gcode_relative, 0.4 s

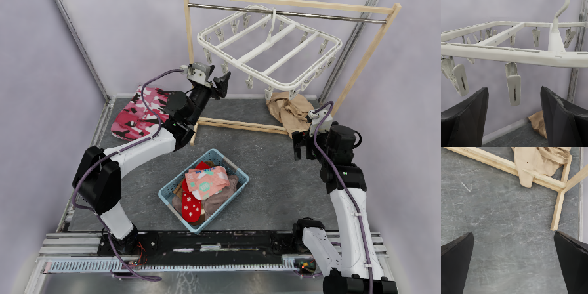R 272 -315 258, 90 5 -43, 16 -96 21, 86. L 425 -13 427, 77 -46 44, -51 -86 0, 55. Camera -193 1 891, 57 -2 -82, -1 -100 2

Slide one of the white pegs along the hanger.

T2 G91 G1 X16.0 Y-12.7 Z-1.1 A0.0 B0.1 C-0.1 S14.2
